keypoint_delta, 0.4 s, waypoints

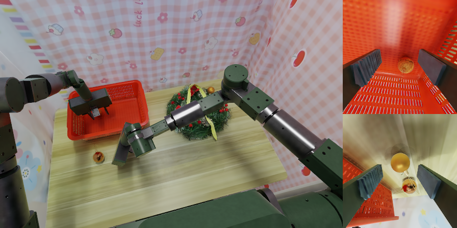R -229 781 267, -39 92 5, -15 -1 -99, 63. L -345 768 450, -2 100 7, -92 0 -40, 64. Camera 828, 0 86 51, 100 0 0

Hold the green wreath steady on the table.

R507489499499499495500500504 L500488500504500501496501498
